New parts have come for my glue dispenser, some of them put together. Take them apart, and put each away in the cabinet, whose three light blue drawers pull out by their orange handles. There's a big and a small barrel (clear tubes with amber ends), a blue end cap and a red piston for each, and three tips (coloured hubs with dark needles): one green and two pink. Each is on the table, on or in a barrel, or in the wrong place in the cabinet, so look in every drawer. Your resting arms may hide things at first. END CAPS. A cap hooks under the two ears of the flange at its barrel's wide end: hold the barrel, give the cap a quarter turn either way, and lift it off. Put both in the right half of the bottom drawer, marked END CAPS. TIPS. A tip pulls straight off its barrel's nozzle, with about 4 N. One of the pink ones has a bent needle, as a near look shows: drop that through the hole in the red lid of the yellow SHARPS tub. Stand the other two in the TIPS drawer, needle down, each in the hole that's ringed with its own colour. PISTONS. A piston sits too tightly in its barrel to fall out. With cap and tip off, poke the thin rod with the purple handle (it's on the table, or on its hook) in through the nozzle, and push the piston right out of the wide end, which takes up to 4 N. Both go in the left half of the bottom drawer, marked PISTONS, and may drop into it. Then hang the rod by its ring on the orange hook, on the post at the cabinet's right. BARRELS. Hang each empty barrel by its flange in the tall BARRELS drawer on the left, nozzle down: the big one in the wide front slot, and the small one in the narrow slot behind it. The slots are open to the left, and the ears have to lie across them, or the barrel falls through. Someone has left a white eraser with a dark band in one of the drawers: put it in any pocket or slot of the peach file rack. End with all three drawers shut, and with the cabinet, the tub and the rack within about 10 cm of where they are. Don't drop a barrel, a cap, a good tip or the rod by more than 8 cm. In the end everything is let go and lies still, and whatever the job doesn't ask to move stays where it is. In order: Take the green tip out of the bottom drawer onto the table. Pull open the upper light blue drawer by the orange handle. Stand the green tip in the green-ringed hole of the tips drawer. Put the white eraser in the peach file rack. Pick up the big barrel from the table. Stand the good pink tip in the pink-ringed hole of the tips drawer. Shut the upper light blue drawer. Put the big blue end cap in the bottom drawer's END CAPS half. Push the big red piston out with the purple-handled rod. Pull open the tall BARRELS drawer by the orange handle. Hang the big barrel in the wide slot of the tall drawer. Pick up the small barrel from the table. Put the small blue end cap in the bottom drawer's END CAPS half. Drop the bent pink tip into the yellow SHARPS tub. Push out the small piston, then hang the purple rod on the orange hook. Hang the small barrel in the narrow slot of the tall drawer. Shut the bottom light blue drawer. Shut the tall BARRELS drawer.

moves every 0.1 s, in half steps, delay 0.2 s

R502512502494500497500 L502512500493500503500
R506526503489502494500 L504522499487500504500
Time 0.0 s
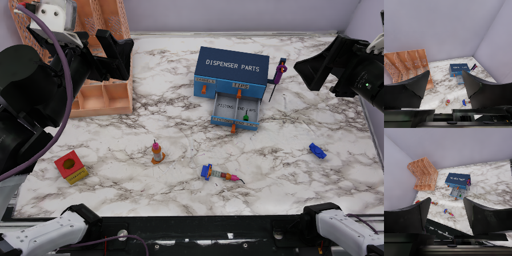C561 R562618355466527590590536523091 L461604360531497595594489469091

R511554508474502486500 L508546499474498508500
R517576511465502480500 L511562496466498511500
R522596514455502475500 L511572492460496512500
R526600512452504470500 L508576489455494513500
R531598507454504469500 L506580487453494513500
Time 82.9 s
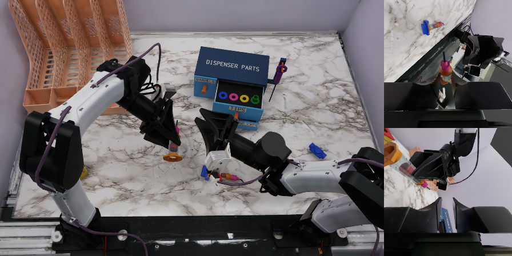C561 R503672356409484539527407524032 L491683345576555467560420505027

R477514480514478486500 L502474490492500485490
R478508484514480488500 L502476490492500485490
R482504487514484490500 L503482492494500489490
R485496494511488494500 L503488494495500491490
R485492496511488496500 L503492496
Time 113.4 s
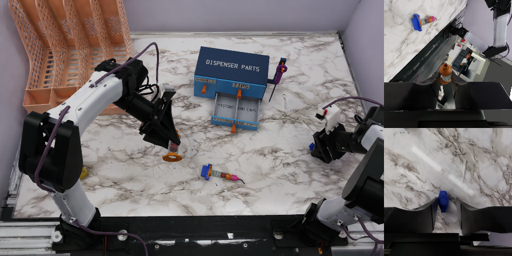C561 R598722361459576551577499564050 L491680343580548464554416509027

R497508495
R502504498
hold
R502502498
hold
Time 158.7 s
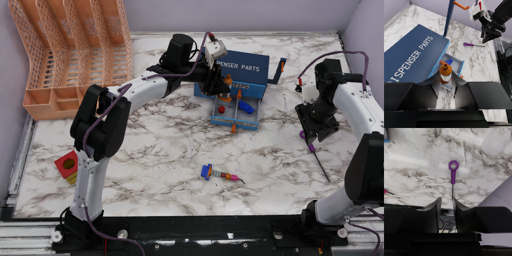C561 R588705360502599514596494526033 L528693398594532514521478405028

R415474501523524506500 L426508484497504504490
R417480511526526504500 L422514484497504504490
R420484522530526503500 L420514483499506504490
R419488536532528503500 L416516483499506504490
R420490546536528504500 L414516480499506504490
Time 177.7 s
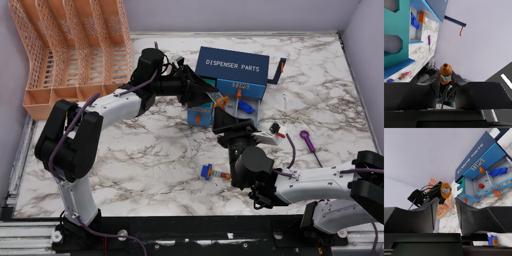C561 R523677364501496600549587503048 L516679382596524517518406530028

R496498528
R494502525
R494504525
R492506525
R493506519
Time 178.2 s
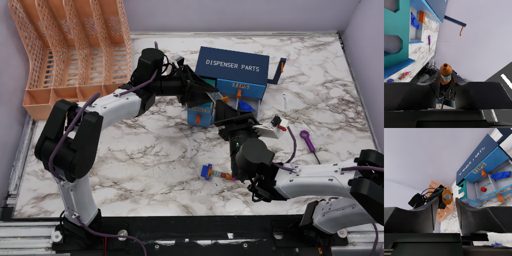C561 R523675368502495600548588503048 L516679382596524517518406530028

R494504515
R494504509
R496504510
R496502510
R496502510
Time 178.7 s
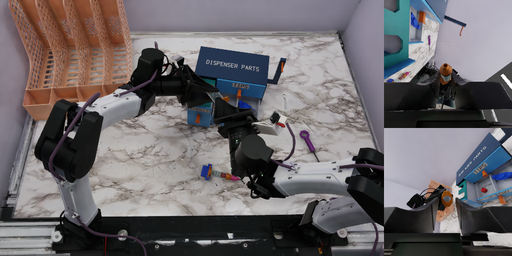C561 R523676370501496600549587503048 L516679382596524517518406530028

R497502508
R497502504
hold
hold
hold
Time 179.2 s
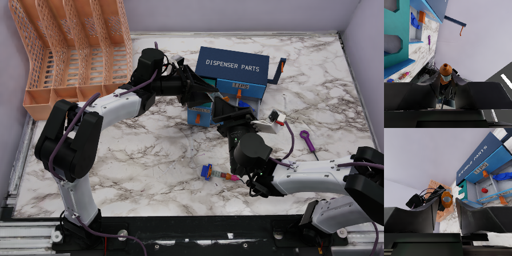C561 R523676371500496600549587503048 L516679382596524517518406530028

R500500500502500500460
R502500500502500500460
R500500500502500500463
R500498500502500500473
R500498500502500500473
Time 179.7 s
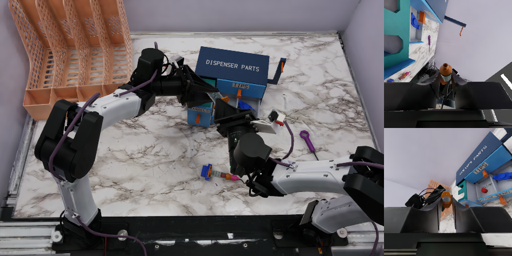C561 R522676371500496600549587503028 L516679382596524518518406530027

R502498500502500500473
hold
hold
hold
hold
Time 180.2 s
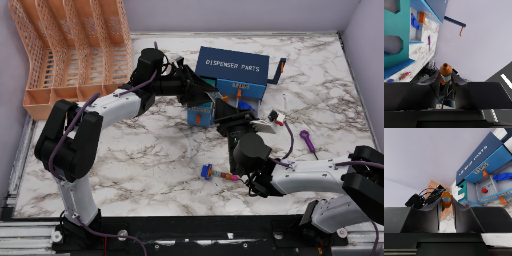C561 R522676371500496600549587503028 L516679383596524518518406530027

L500502498498500502514
L500502498498500502512
L500502498498500502511
R500504498
R500504498
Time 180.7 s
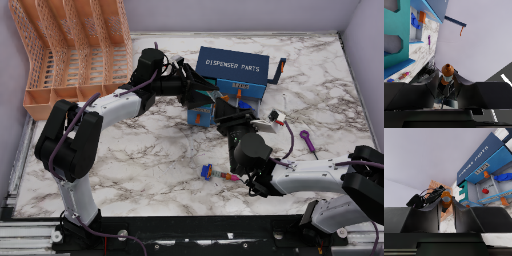C561 R522676371500495600549587504028 L516679382596524517518406530038

R500504498
R500504498 L492498501
R500504498 L484496499
L466492495
L447486490
L439482486
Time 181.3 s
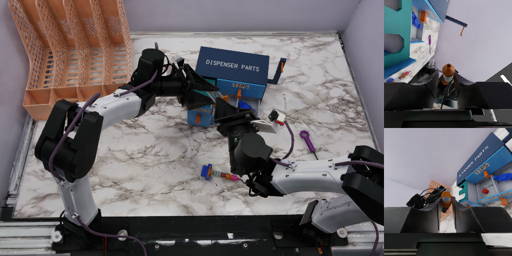C561 R522676371500495600549587505028 L516679382595524517518407531039

R504498499 L439478486
R503498505496504497490 L444478481
R501498508491502493490 L450480472507504497500
R494498513484498483490 L435480461507506497500
R485492518479496478490 L420478457509504497500
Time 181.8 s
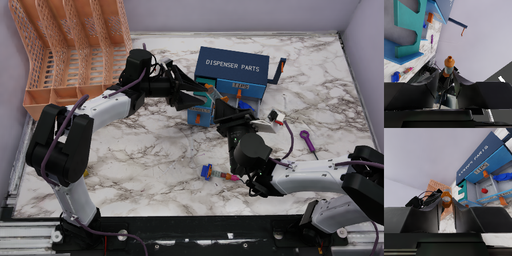C561 R522677371499496600551586504028 L507680381595526518519408534039

R483488520479496478490 L421476459510504498500
R479498519476494474490 L418478457511504496500
R477512517473490467490 L418482453509508495500
R481512515472490469490 L424488454507508497500
R479510517469490465490 L432488457507508497500
